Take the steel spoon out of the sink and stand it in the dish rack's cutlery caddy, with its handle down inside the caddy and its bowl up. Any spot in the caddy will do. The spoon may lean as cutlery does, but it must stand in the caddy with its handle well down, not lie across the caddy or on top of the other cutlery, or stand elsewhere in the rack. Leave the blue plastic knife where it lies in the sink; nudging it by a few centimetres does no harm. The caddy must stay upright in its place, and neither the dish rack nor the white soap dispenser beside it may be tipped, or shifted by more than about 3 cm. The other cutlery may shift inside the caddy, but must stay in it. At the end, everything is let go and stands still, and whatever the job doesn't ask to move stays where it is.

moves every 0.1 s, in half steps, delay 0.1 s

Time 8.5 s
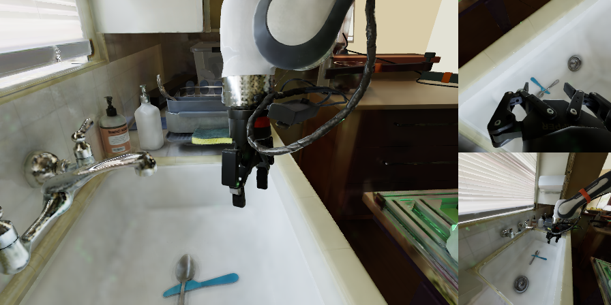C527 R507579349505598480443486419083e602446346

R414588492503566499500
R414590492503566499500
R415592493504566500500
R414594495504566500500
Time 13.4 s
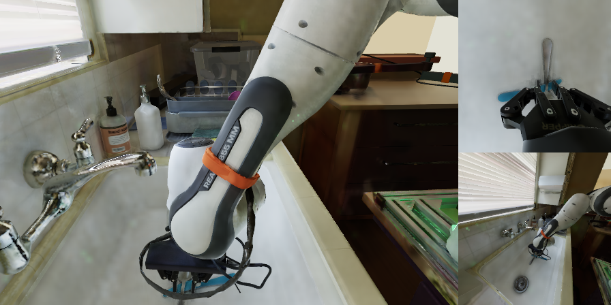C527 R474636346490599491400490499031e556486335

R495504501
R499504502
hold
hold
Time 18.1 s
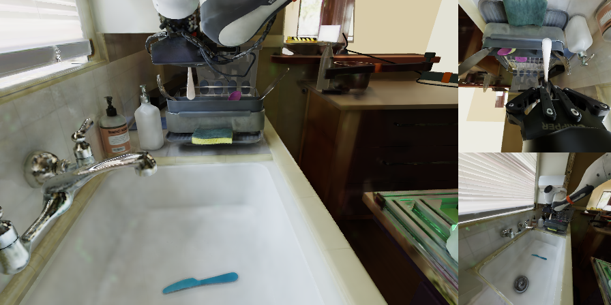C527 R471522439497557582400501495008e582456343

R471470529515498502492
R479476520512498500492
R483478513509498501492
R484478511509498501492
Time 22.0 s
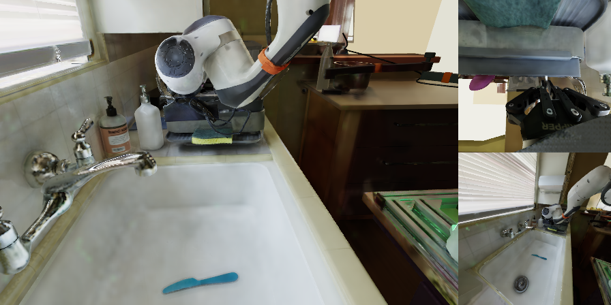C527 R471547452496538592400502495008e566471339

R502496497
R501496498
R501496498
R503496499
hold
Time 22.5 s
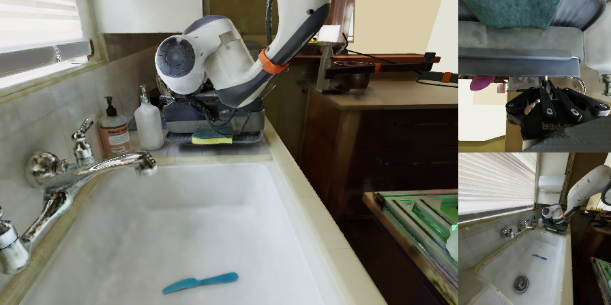C527 R471547452496538592400501495008e566470339

hold
hold
hold
hold
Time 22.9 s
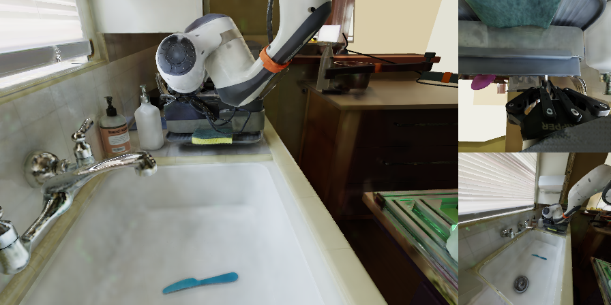C527 R471547452496539592400501495008e567470339

R498502499500500500530
R498502499500500500530
R498500499500500500529
R498500499500500500520
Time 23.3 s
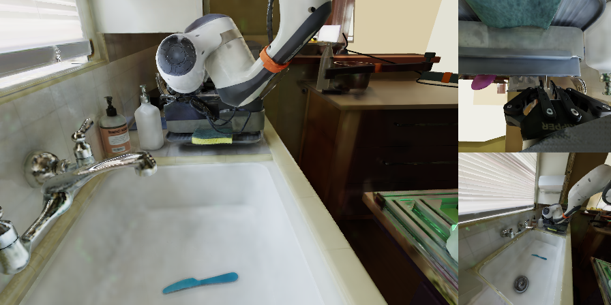C527 R471547451496539592400501495021e567470339

R501498491500500500512
R500494484
R502484466498500499511
R507476450498500499511
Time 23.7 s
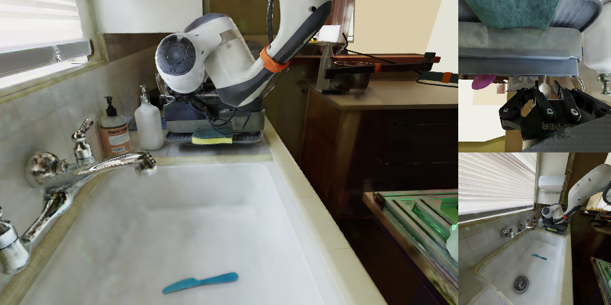C527 R470546450495539592400501494038e567469339

R513458433498502499528
R518444420497504498519
R520436421497504498534
R523434427495504497526
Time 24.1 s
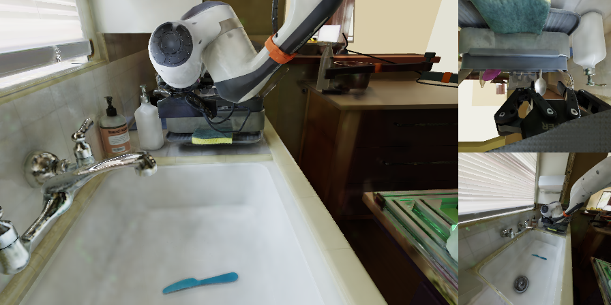C527 R469541440494539592400499493061e571465336

R524442442495504497518
R525450455493504496510
R523466470496504495500
R520476479496504495500
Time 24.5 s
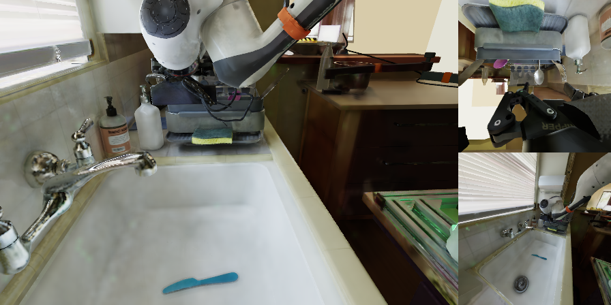C527 R470532431493541591400499493083e578459335

R519490488498504496500
R515496495498504496500
R514500497499504495500
R512500500500504496500
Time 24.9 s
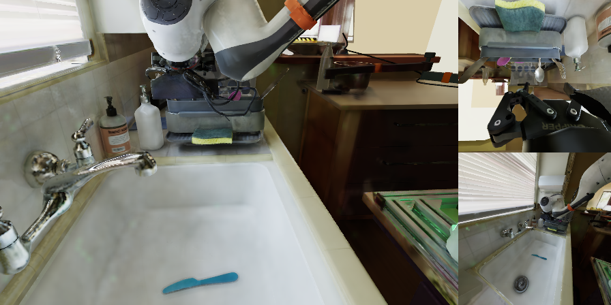C527 R471529429493542591400499493083e581457335

R510500499500504496500
R510498499
R508498498
R504500498
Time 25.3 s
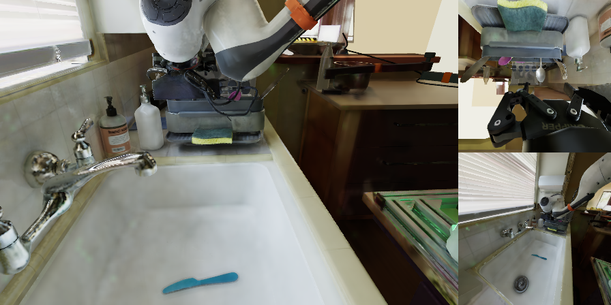C527 R472529429494541591400500494083e581457335

R503500499
hold
hold
hold
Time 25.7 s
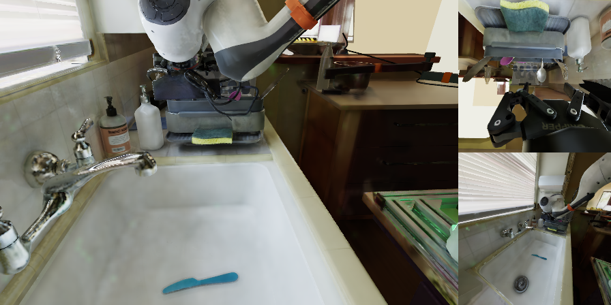C527 R473530429495542591400501494083e581457335

hold
hold
hold
hold
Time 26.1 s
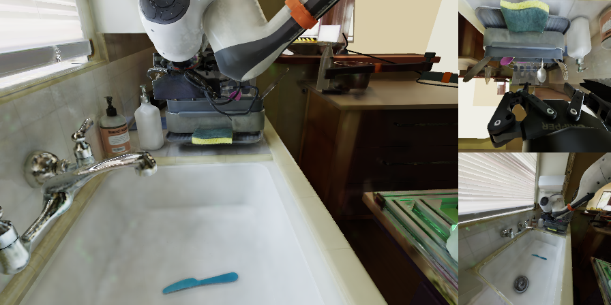C527 R473529429495542591400501494083e581457335

hold
hold
hold
hold
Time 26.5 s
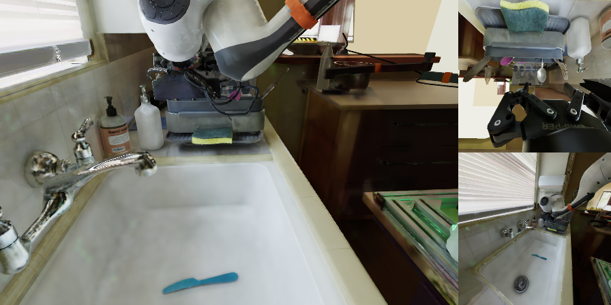C527 R473529429495542591400501494083e581457335

hold
hold
hold
hold
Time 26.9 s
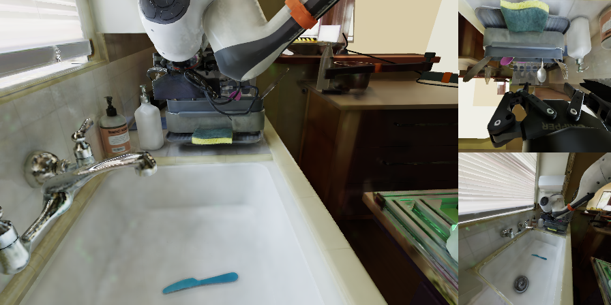C527 R473529429495542591400501494083e581457335

done
